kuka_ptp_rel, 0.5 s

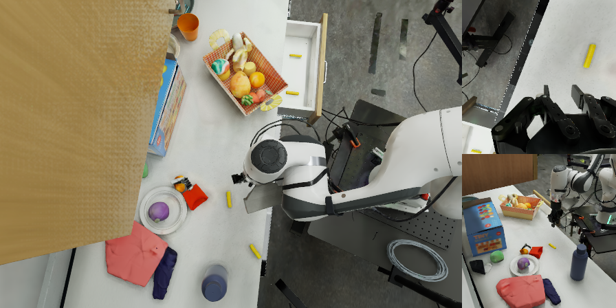R joints 14 1 10 -131 -1 134 75, 479 218 103, 2 2 -100, 76 64 3, 42. Camera 496 343 995, 8 -18 -98, -91 -41 0

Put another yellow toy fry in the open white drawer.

PTP_REL {A1 4.10, A2 8.16, A3 0.28, A4 9.03, A5 -1.86, A6 -1.82, A7 11.13}
GRIP(41.6)
